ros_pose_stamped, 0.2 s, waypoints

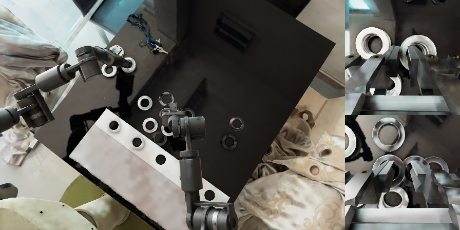R 561 -9 33, 26 21 -94, 61 -79 -1, 28. L 626 313 42, 36 1 -93, 2 -100 0, 13. Camera 365 -145 1202, 16 11 -98, 58 -82 0
right_pose: {position: {x: 0.5610, y: -0.0087, z: 0.0333}, orientation: {x: -0.933, y: -0.317, z: -0.161, w: 0.058}}
right_gripper: {position: 0.0282}
left_pose: {position: {x: 0.6257, y: 0.3128, z: 0.0422}, orientation: {x: -0.983, y: -0.011, z: -0.181, w: 0.001}}
left_gripper: {position: 0.0134}

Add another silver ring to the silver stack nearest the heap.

right_pose: {position: {x: 0.5610, y: -0.0087, z: 0.0302}, orientation: {x: -0.933, y: -0.318, z: -0.160, w: 0.060}}
right_gripper: {position: 0.0311}
left_pose: {position: {x: 0.6257, y: 0.3127, z: 0.0404}, orientation: {x: -0.983, y: -0.010, z: -0.182, w: 0.003}}
left_gripper: {position: 0.0111}
